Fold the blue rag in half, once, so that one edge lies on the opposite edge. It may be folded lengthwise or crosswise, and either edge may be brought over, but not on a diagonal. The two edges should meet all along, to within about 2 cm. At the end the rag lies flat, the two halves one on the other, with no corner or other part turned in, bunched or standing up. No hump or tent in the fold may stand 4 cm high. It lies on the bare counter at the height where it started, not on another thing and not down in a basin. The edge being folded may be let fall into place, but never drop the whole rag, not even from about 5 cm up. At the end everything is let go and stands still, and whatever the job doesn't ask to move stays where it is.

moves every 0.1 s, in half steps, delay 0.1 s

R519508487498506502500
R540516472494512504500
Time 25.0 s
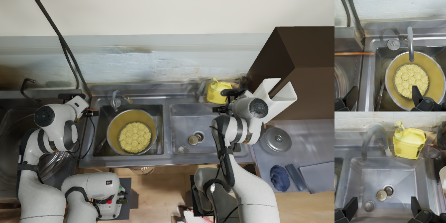C562 R579711373498588548600500505089e566670222 L397713365498587550600500503089e418671215

R562526457492520504491
R581530444490526505491
R590532437490528503491
R565522449494522502500
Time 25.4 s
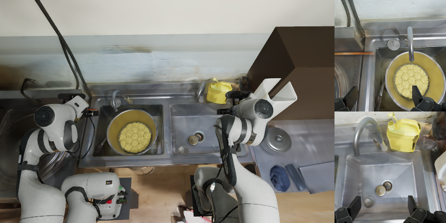C562 R586715369499590543600502498080e564670222 L397713365498587550600500503089e418671215

R561522447496522502494
R561524443496522502494
R572530434494526504495
R555522445496520502500
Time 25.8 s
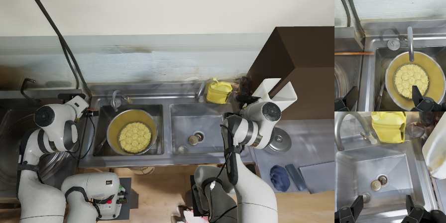C562 R595719363501592538599504489074e559670223 L397713365498587550600500503089e418671215

R555524445496522502495
R557528443496522502494
R568534438494526504495
R553526449496520502500
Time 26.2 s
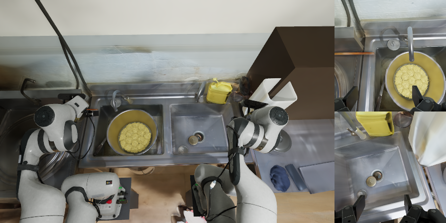C562 R604724357502594534598505479069e555671223 L397713365498587550600500503089e418671215

R555530449496522502494
R557534447494522502494
R567540442492524504495
R553532453494520504500
